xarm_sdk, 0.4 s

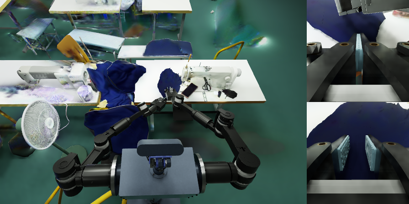R 806 -156 24, 88 6 -48, 7 -100 -1, 24. L 694 -117 21, 73 -48 -48, -51 -86 8, 0. Camera -136 38 1234, 55 -3 -84, -3 -100 2
right.set_servo_cartesian([805.5, -156.3, 23.8, -179.1, -61.3, 3.0])
right.set_gripper_position(247)
left.set_servo_cartesian([694.2, -116.9, 20.6, 170.0, -60.8, -21.9])
left.set_gripper_position(0)

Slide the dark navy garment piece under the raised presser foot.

right.set_servo_cartesian([803.0, -166.5, 22.9, -179.8, -60.9, 1.9])
right.set_gripper_position(268)
left.set_servo_cartesian([694.7, -118.1, 19.9, 170.0, -60.8, -21.9])
